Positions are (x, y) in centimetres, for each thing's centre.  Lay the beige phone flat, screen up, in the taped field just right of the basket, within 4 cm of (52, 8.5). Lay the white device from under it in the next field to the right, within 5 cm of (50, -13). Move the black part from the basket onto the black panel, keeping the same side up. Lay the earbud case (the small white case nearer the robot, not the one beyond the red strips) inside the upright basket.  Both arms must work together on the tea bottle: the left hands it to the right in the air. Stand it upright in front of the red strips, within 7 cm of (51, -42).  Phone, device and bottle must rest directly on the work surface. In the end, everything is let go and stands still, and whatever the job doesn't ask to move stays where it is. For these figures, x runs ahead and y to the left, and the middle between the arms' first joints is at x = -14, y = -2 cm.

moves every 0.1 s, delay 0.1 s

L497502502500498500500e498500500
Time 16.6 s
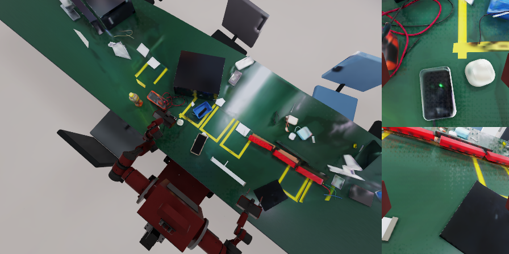C579 R614836190560536572580472447092e551849072 L455833339535581547580501440091e407846290

L488504511500490501500e493501501
L475511519500481502500e487502501
L463516525501474504500e481504499
L451518528503468505500e476504498
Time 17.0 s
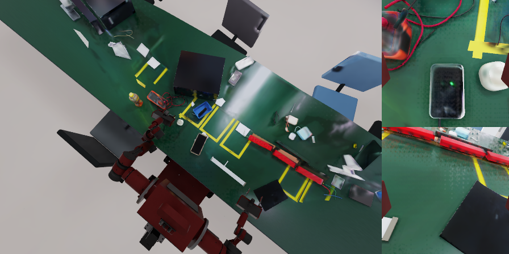C579 R614836190560536572580472447092e551849072 L446838344519583553592503461091e402847289

L443515529507464505500e472505498
L437511527511462506500e469504497
L434505524515462507500e468503497
L434498520519465507500e468502497
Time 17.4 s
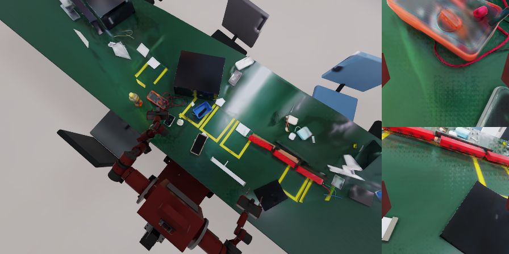C579 R614836190560536572580472447092e551849072 L420844355479574563598512518091e391849287

L439491515523469507500e468501496
L447486511524474507500e471500496
L456482507523480507500e475499498
L466482505521485506500e479498498
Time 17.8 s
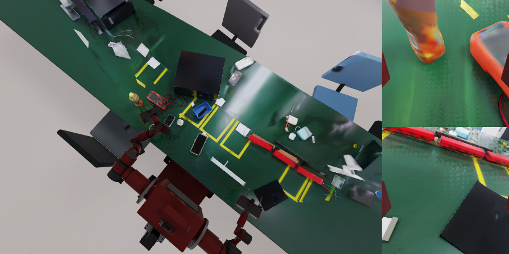C579 R614836190560536572580472447092e551849072 L398840359446548569581508558091e380850285

L477484503517490504500e484498499
L487489502510495502500e490498501
L495494503504499501500e496498502
L499496503
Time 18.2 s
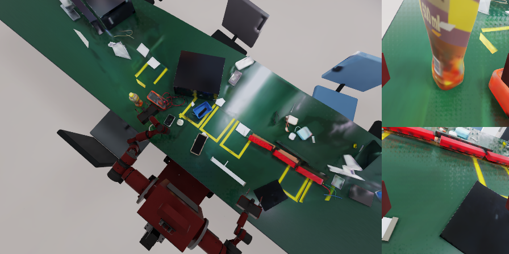C579 R614836190560536572580472447092e551849072 L391837359438536570575501566091e375850285

L500496502
L500496502
L500497503
L500498502
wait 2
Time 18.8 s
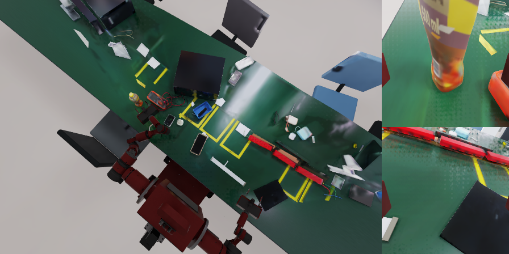C579 R614836190560536572580472447092e551849072 L391836359438535570575501566091e374849285

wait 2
L497500505
L493499510
L491499511
L491499511
L492499511
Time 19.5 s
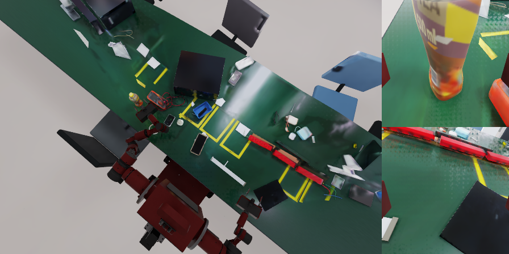C579 R614836190560536572580472447092e551849072 L388836364438535570575501566091e372848286

L492499511
L492500510
L492500509
L493500508
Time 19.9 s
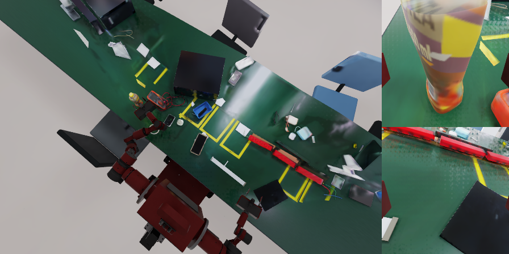C579 R614836190560536572580472447092e551849072 L385835368438535570575501566091e369847287

L493500507
L494500506
L495500505
L496500504
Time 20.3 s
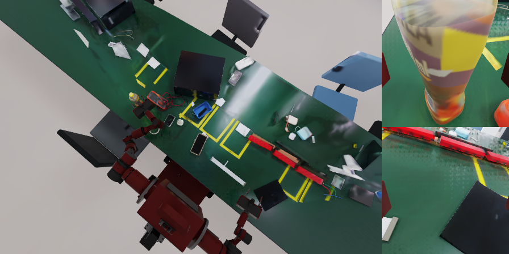C579 R614836190560536572580472447092e551849072 L383835371438535570575501566091e367846288

L496500504
L496500504
L497500504
L497500504
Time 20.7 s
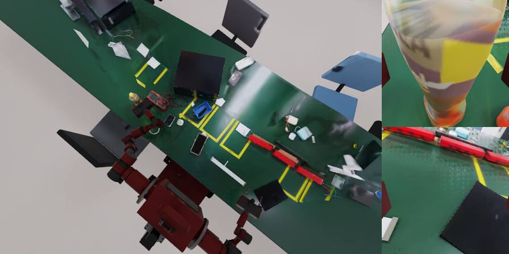C579 R614836190560536572580472447092e551849072 L381836372438535570575501566091e366845288

L497499503
L497500502
L498500503
L498500503
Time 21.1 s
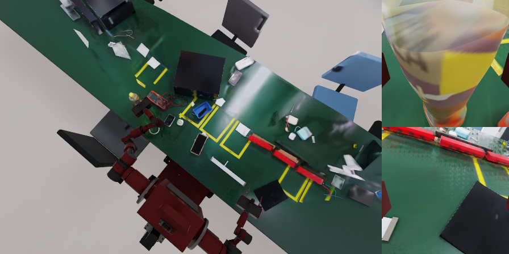C579 R614836190560536572580472447092e551849072 L380836374438535570575501566091e365845288

L498500502
L498500502
L498500502
L498500501
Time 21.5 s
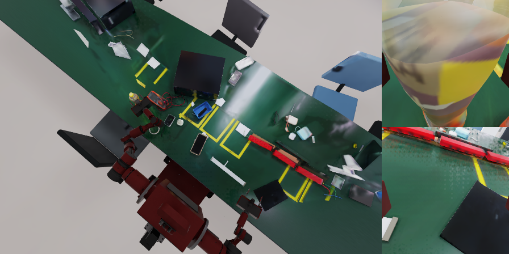C579 R614836190560536572580472447092e551849072 L379835375438535570575501566091e365845289

L498500501
L498500502
L499500502
L499500502
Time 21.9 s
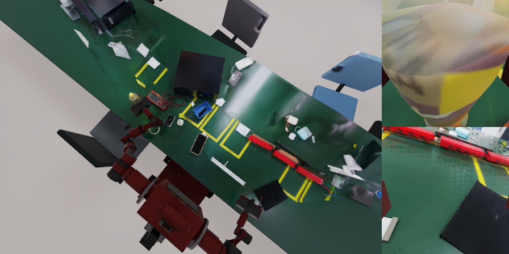C579 R614836190560536572580472447092e551849072 L379836375438535570575501566091e364844289

L498500502
L498500502
hold
hold
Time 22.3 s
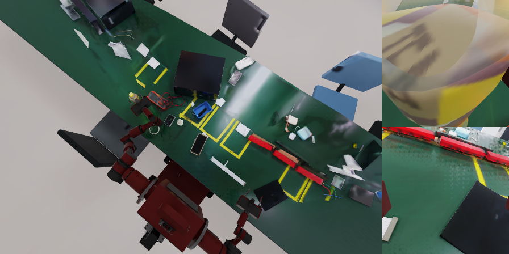C579 R614836190560536572580472447092e551849072 L378835376438535570575501566091e364844289

hold
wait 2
L499500500500499500460
L499500500500499500460
L500500500500500500460
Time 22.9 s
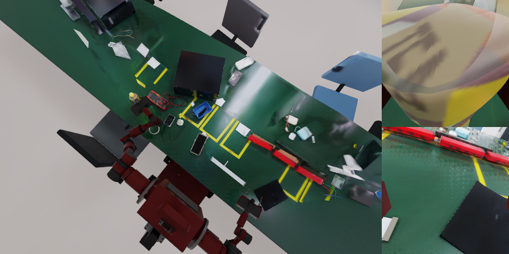C579 R614836190560536572580472447092e551849072 L378836376437535570575501566067e364844289

L500500500500500500460
L500500500500500500460
L500500500500500500460
L500494500
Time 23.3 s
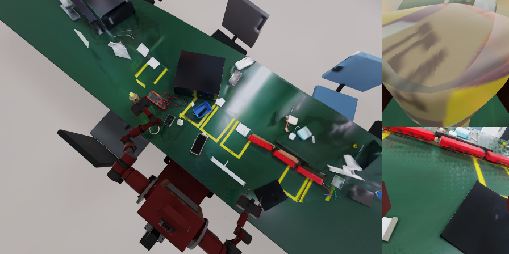C579 R614836190560536572580472447092e551849072 L378836376437535570575501566066e364844289

L500488500
L500485500
L500485500
L500485501
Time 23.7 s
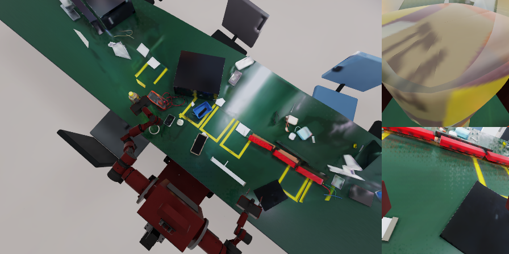C579 R614836190560536572580472447092e551849072 L378831376438535570575501566066e365843292

L500486501
L500485500
L500485500
L501485500
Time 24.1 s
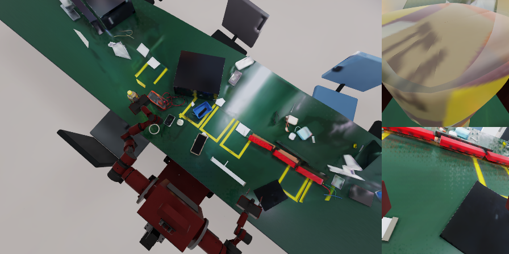C579 R614836190560536572580472447092e551849072 L378825376437535569574501567066e366841295

L501485500
L500491501
L500497501
hold
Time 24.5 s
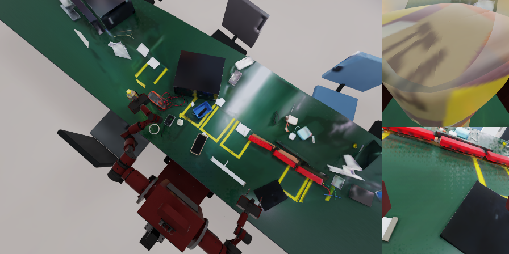C579 R614836190560536572580472447092e551849072 L378821376437535570575501567066e368839298

hold
L511498504498503499490e507498505
L542492513492513497490e524492518
L578480522487524496490e543482533
L603463522487533497490e555470542
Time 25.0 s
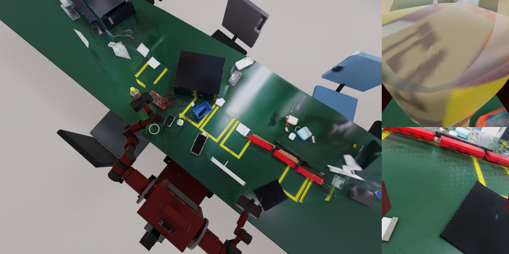C579 R614836190560536572580472447092e551849072 L395818381452545575586506551066e376834305

L609449515490537499490e556463542
L593446505495533501490e547462534
L559459500499522502490e530472522
L523482499500509501490e512488509
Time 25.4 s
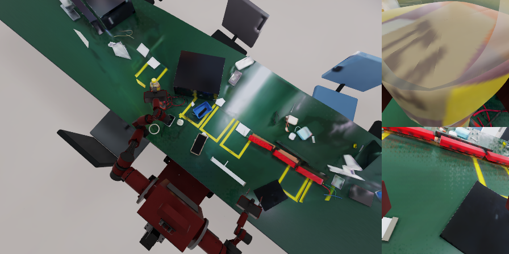C579 R614836190560536572580472447092e551849072 L432799385489553584599511507066e393824317

L504496500
hold
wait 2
L507501500500502500490e503500500
L524503500500508501490e506500499
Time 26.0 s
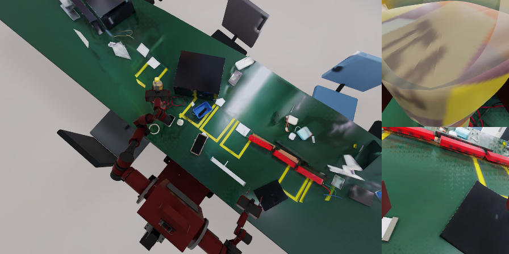C579 R614836190560536572580472447092e551849072 L434798385490553584599511505066e396822319

L548506498499516502490e510501499
L571509492499524503490e514501498
L590512483500531503490e517503497
L604514470500536502490e519503495
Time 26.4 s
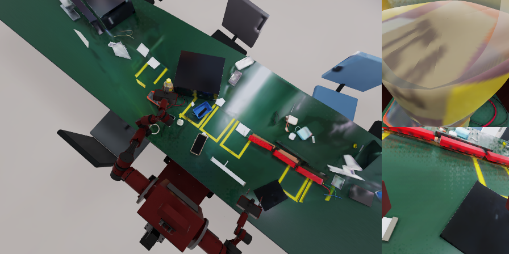C579 R614836190560536572580472447092e551849072 L462802381517554583595515471066e401822318

L614515453499539501490e523503495
L618515435499542499490e525502494
L615513418499543497490e525502493
L606509403499542495490e526502492
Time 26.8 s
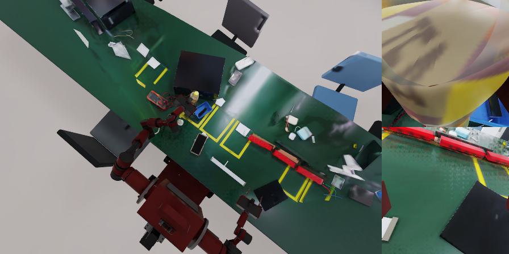C579 R614836190560536572580472447092e551849072 L511808355562554557560513421066e410823315

L594504392498541493490e527501492
L578500387497538492490e526500491
L561496390496534491490e524500491
L546492397495530491490e522499492
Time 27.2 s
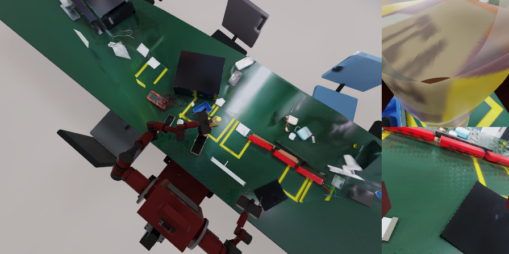C579 R614836190560536572580472447092e551849072 L546809308588546511509506401066e420824312

L533489409495526492490e519499493
L522489426495520493490e516499493
L513491447496514494490e511500495
L506495469498508496490e505500497
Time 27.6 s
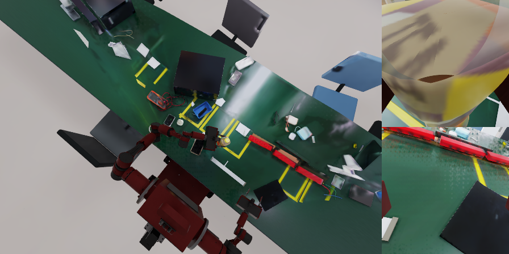C579 R614836190560536572580472447092e551849072 L556805276591536480479500402066e427824309

L502498489499503499490e502500499
hold
hold
hold
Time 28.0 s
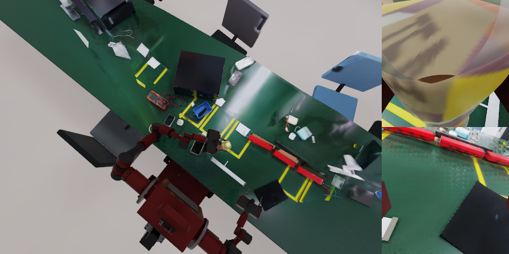C579 R614836190560536572580472447092e551850072 L556804273591535478476499403066e428823309

hold
R497500505501499500500e502501502
R490500518502494502500e507503507
R479499534504488503500e515506515
R469496549506484504500e522508521
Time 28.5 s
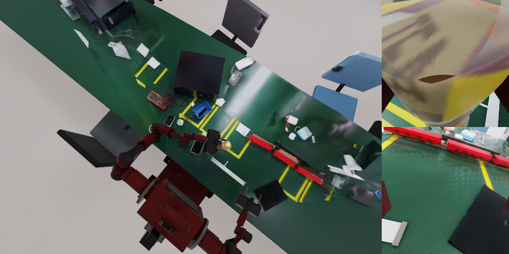C579 R609835197552535578585475454092e555851076 L556804274591535478476499403066e428823309

R459494558507479505500e529509528
R452490563508476505500e535508532
R446487563508474505500e540505536
R444483560508473505500e543502539
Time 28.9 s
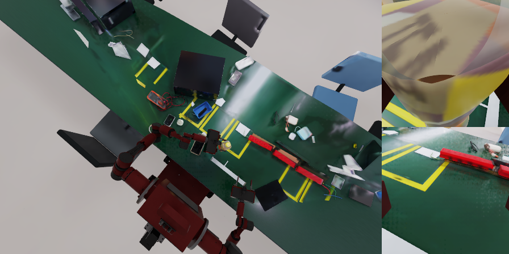C579 R588832223519528594598486484092e568853088 L556804274591535478476499403066e428823309

R446482554508474505500e545498541
R450482547507475505500e547493540
R457483540505477505500e547488540
R467484534504480504500e546484539
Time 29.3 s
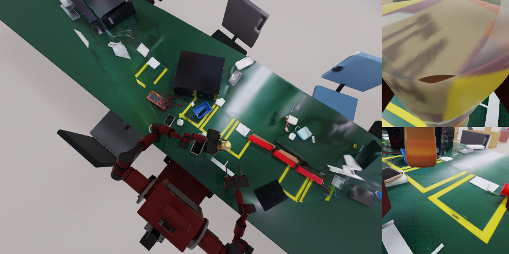C579 R566825243481519596598494520092e586851104 L556804274591535478476499403066e428823309

R477485530503483504500e543480535
R487487527502487504500e540478532
R496488524501490503500e535477528
R502490520500493503500e529478523
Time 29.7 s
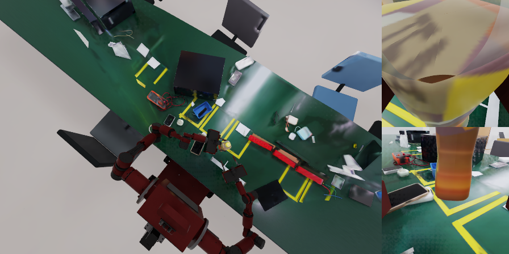C579 R559820255461515591592498540092e602843117 L556804274591535478476499403066e428823309

R506492517500495502500e523481518
R506494513500497501500e517485513
R504495507e510491507
R502498502e504496503
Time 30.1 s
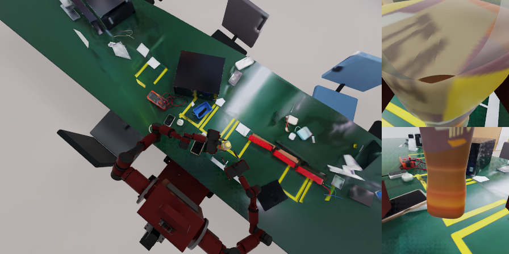C579 R561817260456514589590499544092e610837123 L556804274591535478476499403066e428823309

hold
hold
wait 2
R493501517e496502518
R476504548e486504550
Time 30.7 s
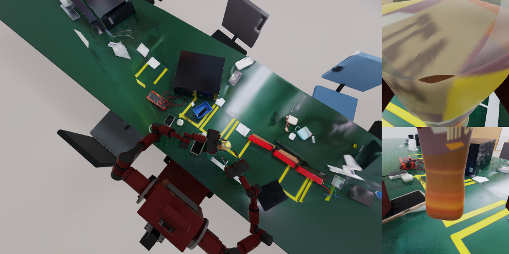C579 R562818263457514589590500544092e610837128 L556804274591535478476499403066e428823309

R469503553e482503556
R481500527e490501529
R495499506
hold
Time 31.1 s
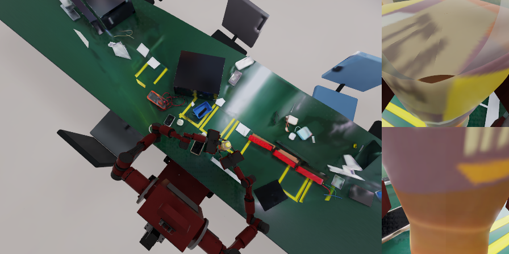C579 R553819276456514589590500544092e606837140 L556804274591535478476499403066e428823309

hold
hold
R500500500500500500460
R500500500500500500460
R500500500500500500460
